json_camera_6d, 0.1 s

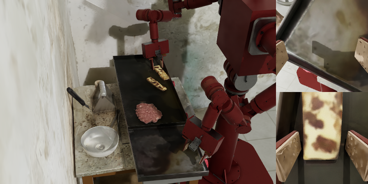R 107 -143 1908, 11 91 41, -91 25 -32, 50. L 217 242 1338, -22 78 58, -72 -53 44, 74. Camera 1143, 0 -79 -61
{"right": {"position": [0.107, -0.143, 1.908], "rotation": [0.398, 0.336, -0.854, -0.911, 0.254, -0.325], "gripper": 0.050}, "left": {"position": [0.217, 0.242, 1.338], "rotation": [-0.657, 0.323, -0.681, -0.722, -0.531, 0.444], "gripper": 0.074}}

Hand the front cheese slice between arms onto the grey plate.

{"right": {"position": [0.107, -0.142, 1.908], "rotation": [0.398, 0.335, -0.854, -0.911, 0.254, -0.325], "gripper": 0.044}, "left": {"position": [0.217, 0.242, 1.338], "rotation": [-0.657, 0.322, -0.681, -0.721, -0.532, 0.444], "gripper": 0.074}}
